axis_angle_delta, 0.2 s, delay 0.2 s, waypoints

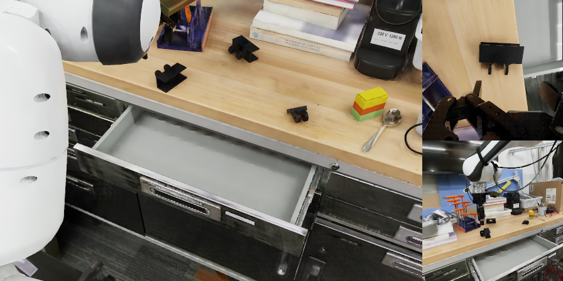R 645 261 433, -1 2 -100, -99 16 1, 80. Camera -32 -257 1012, 60 33 -73, 48 -88 0

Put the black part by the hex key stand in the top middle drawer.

position: 1.4 -0.4 -1.3; rotation: -0.81 -0.55 -0.18 1.3; gripper: 8.0
